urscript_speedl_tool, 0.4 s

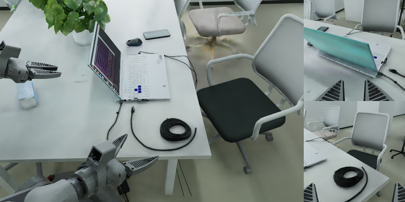R -39 671 420, 58 40 71, 77 -1 -63, 119. L -383 630 747, 69 52 50, 57 4 -82, 32. Camera 869, 0 73 68, 100 0 0

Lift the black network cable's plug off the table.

speedl(in_tool([0.000, 0.000, 0.000, 0.00, 0.00, 0.00]), a=5) # right
rq_move(3) # right
speedl(in_tool([0.059, 0.082, 0.074, -0.43, -0.29, 0.47]), a=5) # left
rq_move(188) # left
